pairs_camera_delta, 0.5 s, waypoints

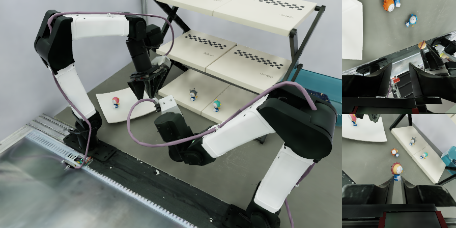R 24 57 846, -6 -36 93, 93 -36 -8, 22. L -81 -56 888, 31 87 39, 77 1 -63, 51. Camera 700, 0 -76 -65

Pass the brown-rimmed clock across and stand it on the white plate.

R: position x=-2 y=-44 z=-4 rotation rx=+13.0 ry=+3.9 rz=-3.1 grip=-17 | L: position x=+57 y=-6 z=-28 rotation rx=-10.2 ry=-3.6 rz=-10.6 grip=+1
